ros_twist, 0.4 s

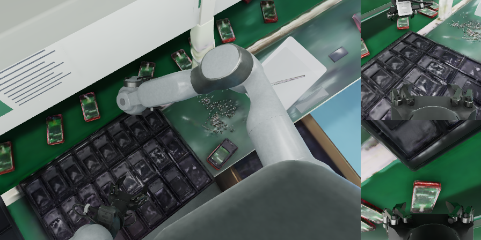R 670 -169 29, 55 -33 -77, 52 86 0, 86. L 306 47 113, 47 -53 -71, -74 -67 0, 74. Camera 114 -9 1080, 29 -17 -94, -51 -86 0

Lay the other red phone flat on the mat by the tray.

right_twist: {linear: {x: 0.010, y: -0.008, z: -0.040}, angular: {x: 0.00, y: 0.00, z: -0.08}}
right_gripper: {position: 0.086}
left_twist: {linear: {x: 0.000, y: 0.000, z: 0.000}, angular: {x: 0.00, y: 0.00, z: 0.00}}
left_gripper: {position: 0.076}
